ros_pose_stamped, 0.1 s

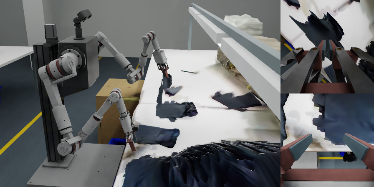R 397 -410 89, 29 -2 -96, 1 -100 3, 78. L 541 237 300, 31 16 -94, 76 -63 14, 9. Camera 563 -1713 872, -10 93 -34, 99 11 0
right_pose: {position: {x: 0.3967, y: -0.4101, z: 0.0893}, orientation: {x: 0.989, y: 0.009, z: 0.148, w: 0.013}}
right_gripper: {position: 0.0782}
left_pose: {position: {x: 0.5410, y: 0.2365, z: 0.3004}, orientation: {x: -0.886, y: -0.427, z: -0.179, w: 0.005}}
left_gripper: {position: 0.0087}

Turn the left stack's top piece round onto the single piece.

right_pose: {position: {x: 0.3969, y: -0.4073, z: 0.0902}, orientation: {x: 0.989, y: 0.010, z: 0.149, w: 0.013}}
left_pose: {position: {x: 0.5731, y: 0.1791, z: 0.3072}, orientation: {x: -0.904, y: -0.380, z: -0.194, w: -0.007}}
left_gripper: {position: 0.0000}
